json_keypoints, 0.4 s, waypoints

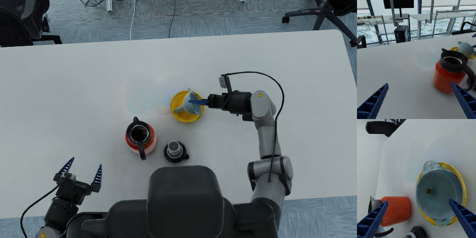R 500 -117 129, 27 82 -51, 21 -57 -80, 101. L 243 307 224, 92 -28 -27, -29 -96 2, 101. Camera 36 -15 1363, 31 -1 -95, -4 -100 0
{"right": {"points": [467.5, -215.3, 189.9, 487.6, -83.1, 176.7, 512.4, -151.8, 80.3]}, "left": {"points": [132.7, 340.7, 256.4, 225.6, 248.7, 225.6, 260.7, 364.4, 222.9]}}

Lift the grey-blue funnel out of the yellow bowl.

{"right": {"points": [470.1, -206.3, 186.6, 494.1, -86.0, 156.6, 510.9, -131.1, 93.7]}, "left": {"points": [142.3, 336.9, 258.7, 238.3, 260.4, 227.6, 263.6, 337.2, 222.3]}}
